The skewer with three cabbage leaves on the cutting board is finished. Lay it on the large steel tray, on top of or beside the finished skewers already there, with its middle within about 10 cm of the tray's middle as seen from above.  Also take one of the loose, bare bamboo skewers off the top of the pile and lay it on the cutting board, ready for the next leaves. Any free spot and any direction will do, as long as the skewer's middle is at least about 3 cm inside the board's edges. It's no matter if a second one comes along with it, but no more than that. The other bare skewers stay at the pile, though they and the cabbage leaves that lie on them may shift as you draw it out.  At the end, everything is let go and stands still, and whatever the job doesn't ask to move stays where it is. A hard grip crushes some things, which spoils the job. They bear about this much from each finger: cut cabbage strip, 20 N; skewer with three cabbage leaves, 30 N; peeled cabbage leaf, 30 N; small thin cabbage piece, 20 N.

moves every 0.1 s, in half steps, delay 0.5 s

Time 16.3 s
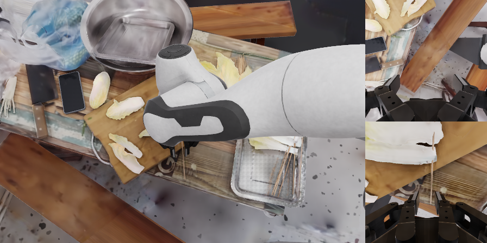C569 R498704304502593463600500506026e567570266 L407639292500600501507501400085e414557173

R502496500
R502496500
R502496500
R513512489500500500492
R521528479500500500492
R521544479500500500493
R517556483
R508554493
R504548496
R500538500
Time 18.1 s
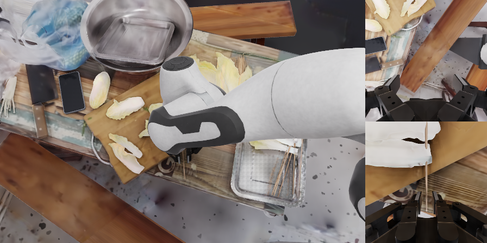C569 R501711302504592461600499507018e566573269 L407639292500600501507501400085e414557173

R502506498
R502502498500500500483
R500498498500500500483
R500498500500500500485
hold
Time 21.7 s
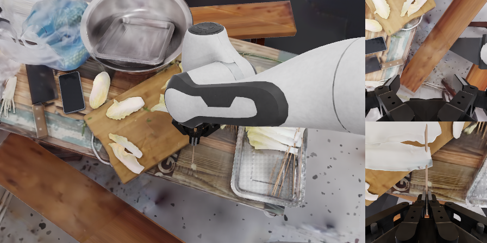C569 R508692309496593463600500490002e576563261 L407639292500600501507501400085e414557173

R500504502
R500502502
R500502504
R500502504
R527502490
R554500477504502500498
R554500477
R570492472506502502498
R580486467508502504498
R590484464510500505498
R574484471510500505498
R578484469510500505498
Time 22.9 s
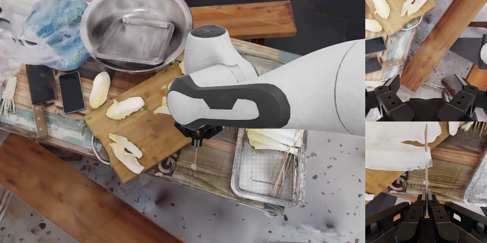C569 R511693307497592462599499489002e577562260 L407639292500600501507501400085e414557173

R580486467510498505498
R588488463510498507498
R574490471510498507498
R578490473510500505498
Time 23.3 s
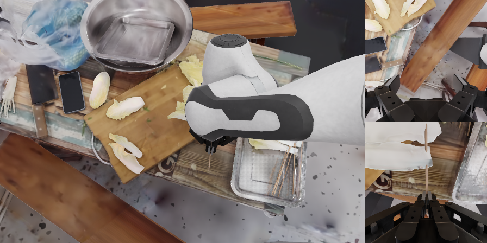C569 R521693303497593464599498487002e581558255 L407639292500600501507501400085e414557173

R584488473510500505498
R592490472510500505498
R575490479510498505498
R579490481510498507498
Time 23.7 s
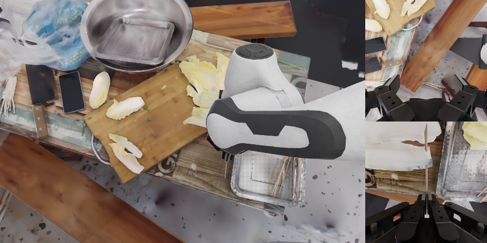C569 R530692298496594466599498486002e586554248 L407639292500600501507501400085e414557173

R581490481512498507498
R591492480512498505498
R575492485510498505498
R579492483510498505498
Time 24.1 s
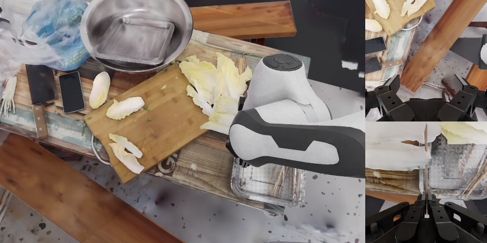C569 R543692293496595468599499484002e592551240 L407639292500600501507501400085e414557173

R585494483512498503498
R595496482514498503498
R597518482514496503498
R593536484512496503498
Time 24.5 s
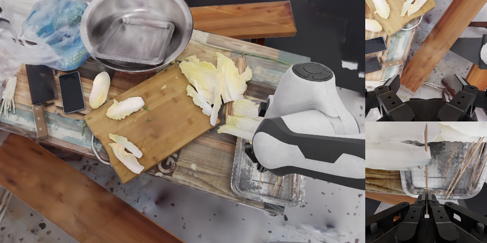C569 R554692290494595470598500482002e597549233 L407639292500600501507501400085e414557173

R573536490510494501498
R550548495508492500498
R532556502506492500498
R518560507504492500498
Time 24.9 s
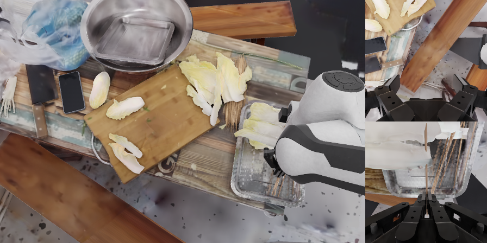C569 R563692287492596472598502480002e600549227 L407639292500600501507501400085e414557173

R509560509502494500498
R503548508500494500498
R502534508500494500498
R498520508498494500498
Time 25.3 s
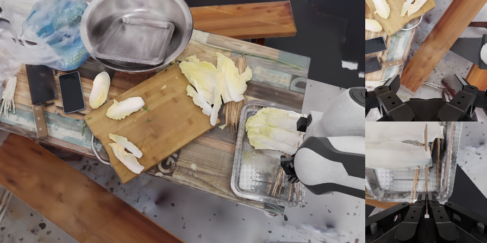C569 R574697284490597476597504478002e603548225 L407639292500600501507501400085e414557173

R495512512500494502498
R495508514500494502498
R495508514500494502498
R495508514500494502523
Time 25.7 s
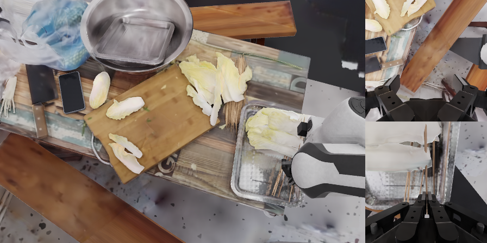C569 R576704283491597478598504479002e600549231 L407639292500600501507501400085e414557173

R495508512500496502523
R498506508500498500522
R500504502500500500510
hold
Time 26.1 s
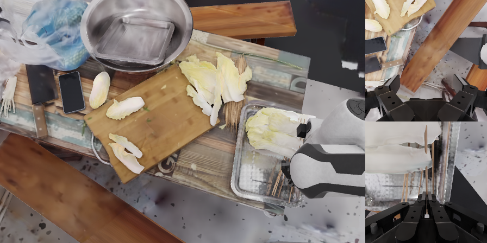C569 R576705283491597478598504479002e600549233 L407639292500600501507501400085e414557173

hold
R500496498
R500496498
R500496498
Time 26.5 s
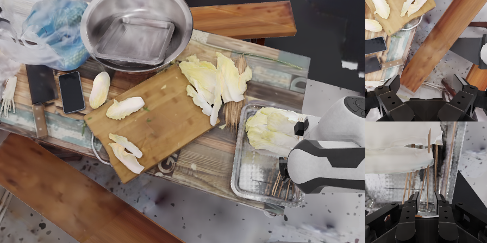C569 R576706285491597477598505482025e599550236 L407639292500600501507501400085e414557173

R500496498
R500496498
R494474496502500498500
R486452495504500496500
R460442502504500492500
R438436504507500488500
R434444506507500486500
R425464513507500484500
R425482517505500484500
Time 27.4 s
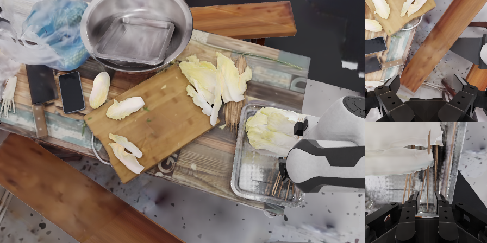C569 R576707285491597477598505481025e598550237 L407639292500600501507501400085e414557173

R420496523503502482500
R445504519501502486500
R441514522499502484500
R436520526499502484500
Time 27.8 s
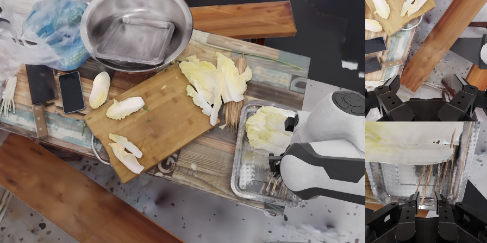C569 R568700286492598480598504482025e600549230 L407639292500600501507501400085e414557173

R422522531501502482500
R436520524501502484500
R430520526501502484500
R428522528501502484500
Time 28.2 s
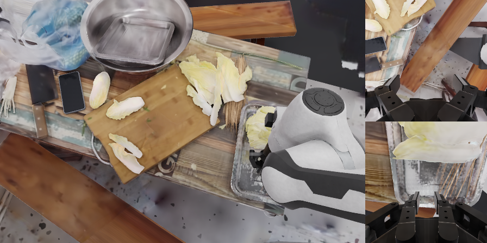C569 R555697289496599485598501482025e597549230 L407639292500600501507501400085e414557173

R420520535503504484500
R438516526501504486500
R442526538503504486491
R447532551503502484491
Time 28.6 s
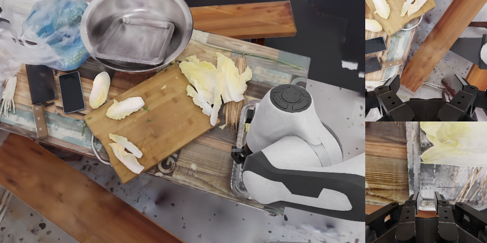C569 R545698292500599486598497482025e592550237 L407639292500600501507501400085e414557173

R446538561505502482492
R469548572507504482500
R495556578507504482500
R515556575507504482500
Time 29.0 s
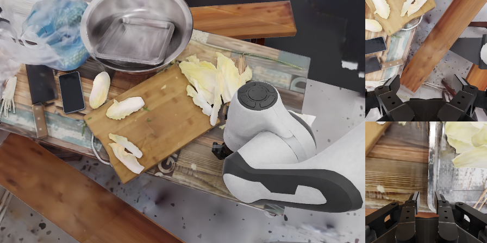C569 R535699296504599488598494482025e587553244 L407639292500600501507501400085e414557173

R526550570507504484500
R524540560509504487500
R519530549509502489500
R515524541509502491500
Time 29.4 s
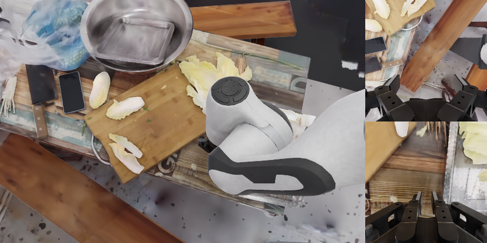C569 R528702302508599491598491482016e582556251 L407639292500600501507501400085e414557173

R510516533508502493500
R508514529508502493500
R508512529508502495500
R510512529506502494500
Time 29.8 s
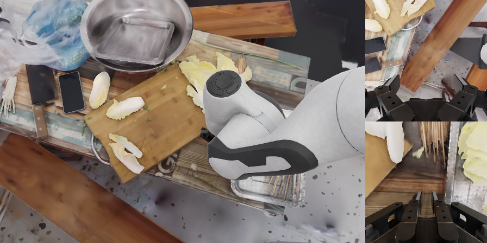C569 R531710312513599492597485481016e578561260 L407639292500600501507501400085e414557173

R512512529506504494500
R512512529506502494500
R510512527504502496500
R507510522504502496500
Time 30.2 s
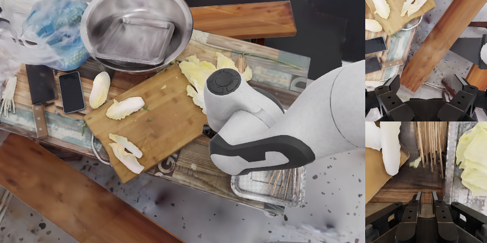C569 R533712315515599493597484481016e577563262 L407639292500600501507501400085e414557173

R505508520504502496500
R505508518
R505508516
R505508516
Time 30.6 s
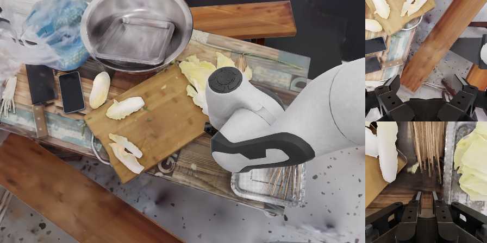C569 R535712317515599494597484481016e577563263 L407639292500600501507501400085e414557173

R505508516
R503506514
R503506510
R500502504
R498500500
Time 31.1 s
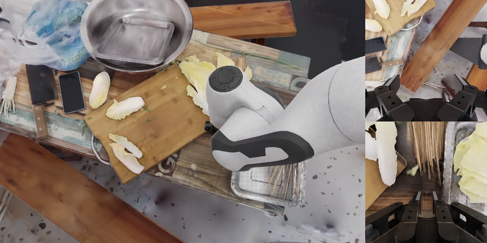C569 R535713318516599494597484480016e577564263 L407639292500600501507501400085e414557173

R496498498
R496496496
R498496496
hold
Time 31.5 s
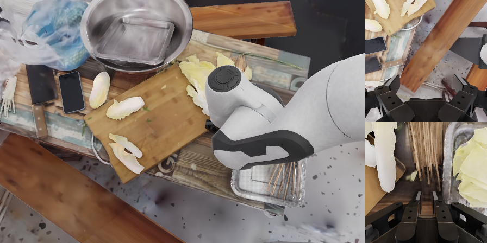C569 R536714320517598496596482480016e577564264 L407639292500600501507501400085e414557173

hold
R502498500
R502498498
R502498498
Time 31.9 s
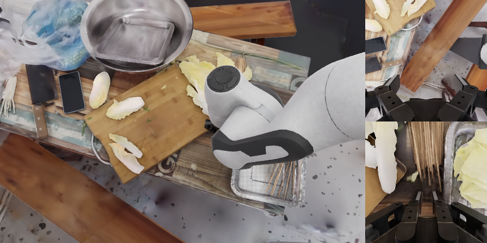C569 R535714320517598496596482479016e577565265 L407639292500600501507501400085e414557173

hold
R502500502
R500502508
R501504514
R503504518
R503504518
R503506520500494500500
R505506522498490500500
R503508520498490500500
R505508514498486500500
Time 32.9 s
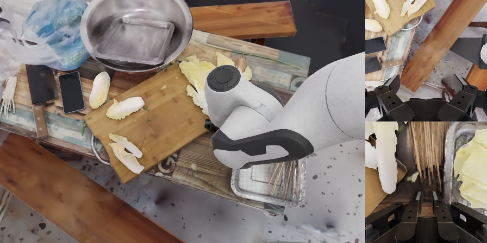C569 R535714320517598496596483479016e577565265 L407639292500600501507501400085e414557173

R505508510498482500500
R504508506498484500500
R502508504498486500500
R500508502498490500500
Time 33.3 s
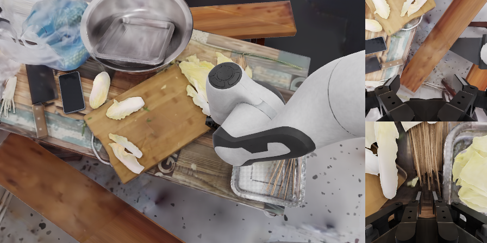C569 R536713322517599497596483479016e577565265 L407639292500600501507501400085e414557173

R500508502498492500500
R500508502496494500500
R500508502496494500500
R500508502
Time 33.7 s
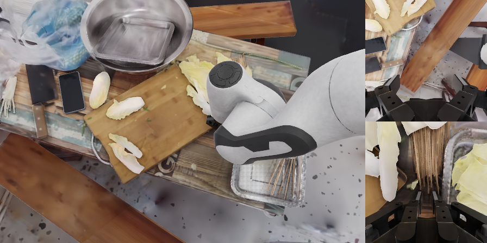C569 R537713324517598498597483484016e578565266 L407639292500600501507501400085e414557173

R500506502
R500504504
hold
hold
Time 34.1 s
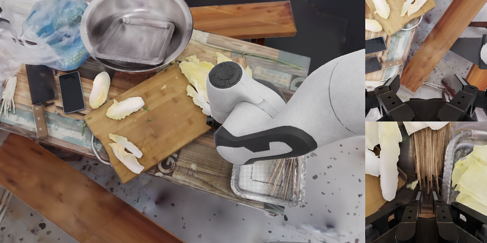C569 R537713324518598498597482486016e578565266 L407639292500600501507501400085e414557173

hold
hold
R500498496
R500498496
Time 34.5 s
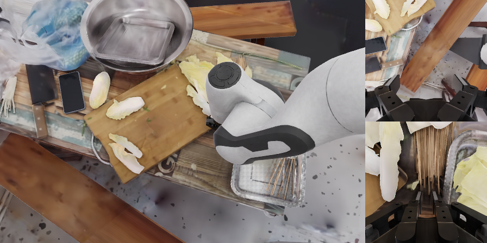C569 R537714324518598498598482488016e577566267 L407639292500600501507501400085e414557173

R500498496
hold
hold
hold
R498498498502500500484
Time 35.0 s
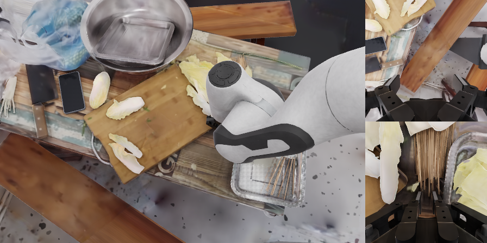C569 R537714324518598498598482488016e577566267 L407639292500600501507501400085e414557173

R498498498502500500484
R498498498502500500485
hold
hold
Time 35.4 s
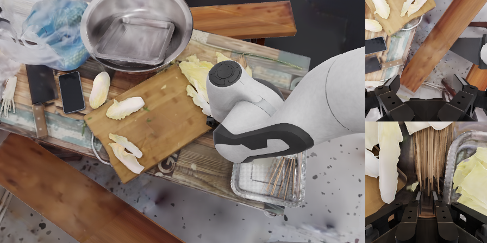C569 R537714324518598497598482488016e577566267 L407639292500600501507501400085e414557173

hold
hold
hold
hold
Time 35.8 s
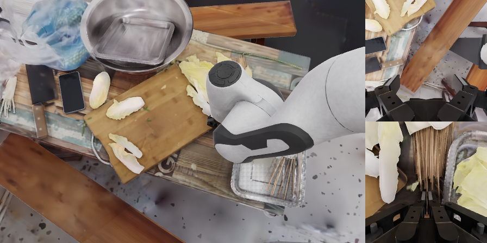C569 R537714324518598497598482488002e577566267 L407639292500600501507501400085e414557173

hold
R502494500498502502498
R502490500492502502498
R500488498486504503498
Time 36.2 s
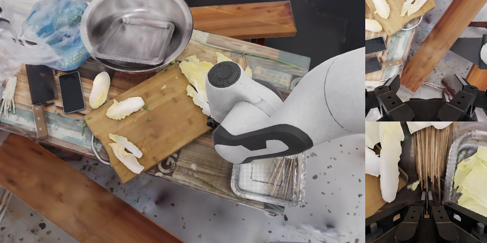C569 R536714324518598497598482488002e577566267 L407639292500600501507501400085e414557173

R500486496478504503498
R499488488476502503498
R497490480474502504498
R492494465476502505498
R489498453478502505498
R486498441480502503498
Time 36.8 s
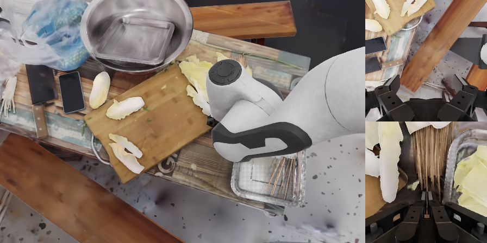C569 R536714324517598495597482486002e577566267 L407639292500600501507501400085e414557173

R482498431482502503498
R483498419482502503498
R486496409484502503498
R486494401484502503498
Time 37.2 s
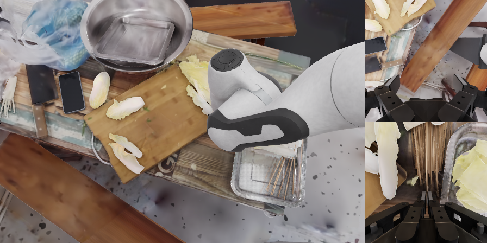C569 R536712322516598487597482485002e579566267 L407639292500600501507501400085e414557173

R488490397486504503498
R488486397488504503498
R488486397490504501498
R486484397492506502498
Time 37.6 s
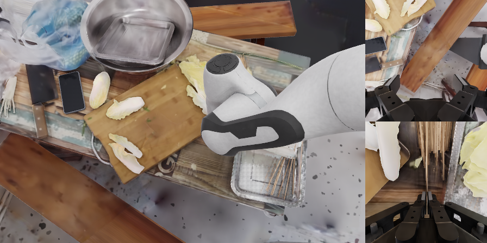C569 R533713313514597479597482485002e578565267 L407639292500600501507501400085e414557173

R484482399492506502498
R482480401496506502498
R482478405
R490480431
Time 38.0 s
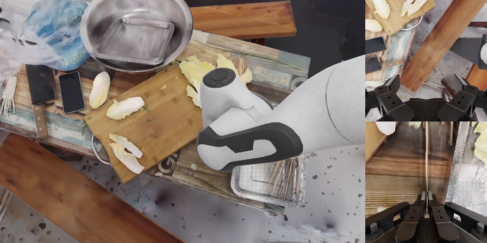C569 R529713300513595472597482485002e578564264 L407639292500600501507501400085e414557173

R489460447504500504498
R488438463503496510498
R485420479505492514498
R489408489505486518498
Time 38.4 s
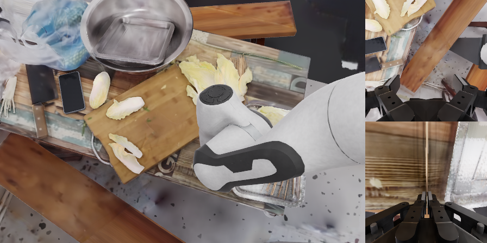C569 R526712286512594468597482484002e578561260 L407639292500600501507501400085e414557173

R500428492503486514498
R512452493502490508498
R516478493498494504498
R517494491496496502498
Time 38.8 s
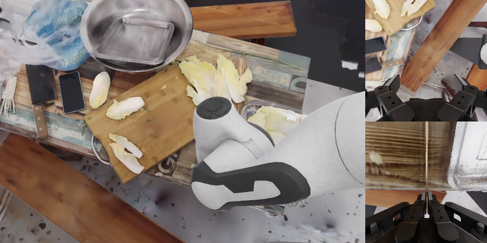C569 R523707279510594468597484484002e579558253 L407639292500600501507501400085e414557173

R513500491494496500498
R511500491494496500498
R506498492
R502498496
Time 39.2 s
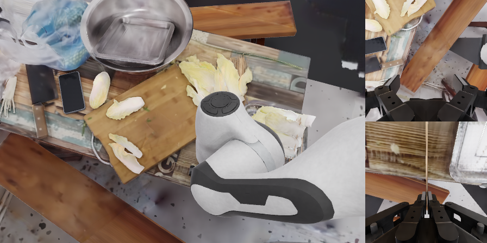C569 R521697279505596472599491488002e583554244 L407639292500600501507501400085e414557173

hold
hold
hold
R479488519504500502498
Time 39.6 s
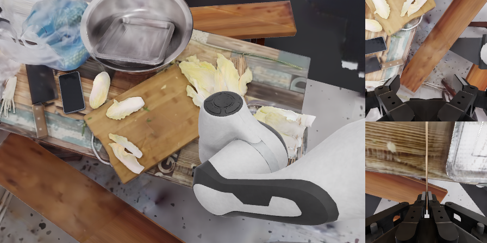C569 R522697278505595471599491489002e584553244 L407639292500600501507501400085e414557173

R460478538506498504498
R438474558506498506498
R425474572506496506498
R421482575504496504498
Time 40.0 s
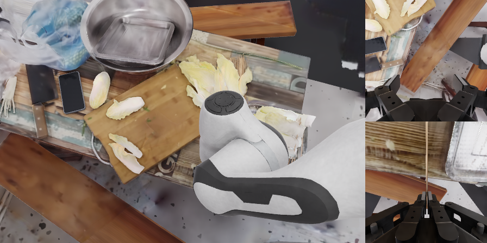C569 R523697278505595470599491490002e584553244 L407639292500600501507501400085e414557173

R421498581
R421516583500498500498
R420528587
R442532571
R442534571500504496498
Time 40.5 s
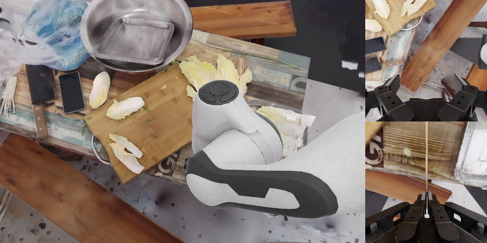C569 R515692283501596473599496490002e584554245 L407639292500600501507501400085e414557173

R437532572
R431528578502504496498
R427544578502504496498
R427562578502504496498
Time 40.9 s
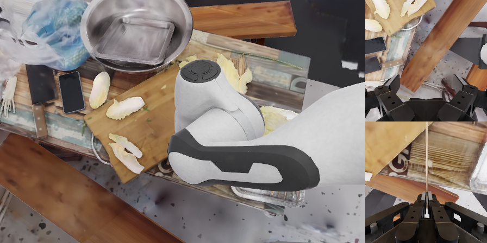C569 R505689293498596473600500492002e581556251 L407639292500600501507501400085e414557173

R444566561502504494498
R461580546502504492498
R474590534505502490498
R482586527507502490498
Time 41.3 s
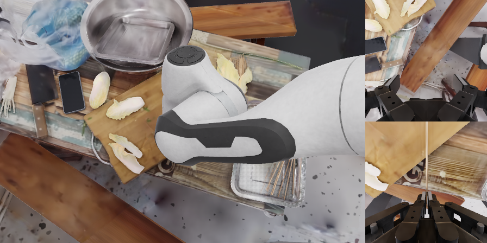C569 R497691301496596472600502492002e577561259 L407639292500600501507501400085e414557173

R485580523506504492498
R487564521508504493498
R489548523508504493498
R491536523508504493498
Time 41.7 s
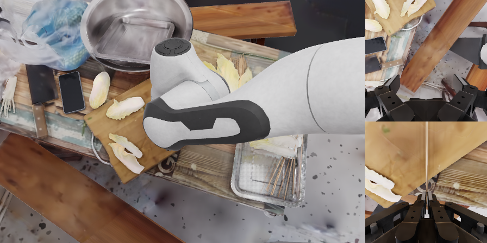C569 R490696307494595471600503491002e573568267 L407639292500600501507501400085e414557173

R491528523508502493498
R491526521508502495498
R491526521508502493498
R493526520508502493520
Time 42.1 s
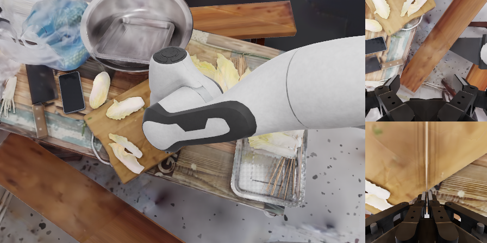C569 R490704307495595470600502492002e570572271 L407639292500600501507501400085e414557173

R491524517508504495520
R491520511504502496519
R496512506502502498507
R500504504
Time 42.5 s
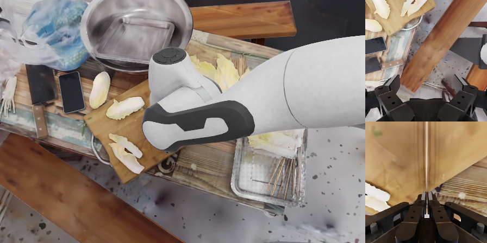C569 R489705308495595470600502491002e570573272 L407639292500600501507501400085e414557173

R502496504
R504492502
R504492498
R504494496
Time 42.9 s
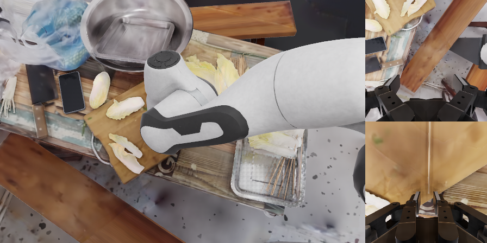C569 R488708310498596473600500491022e568575273 L407639292500600501507501400085e414557173

R504494496
R504494496
R504468496506500500500
R504442496510500499500
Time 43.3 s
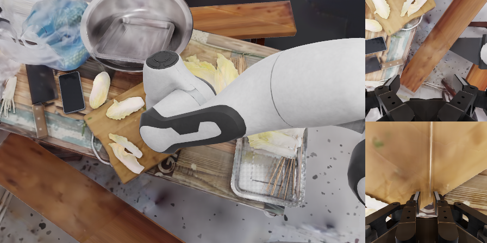C569 R488709310498596473600500490022e567576274 L407639292500600501507501400085e414557173

R517404489518500499540
R530374476524500497540
R559362454530498496540
R586362435532498494540
R601380426532500494537
R607398426530500496525
R584436445522500497514
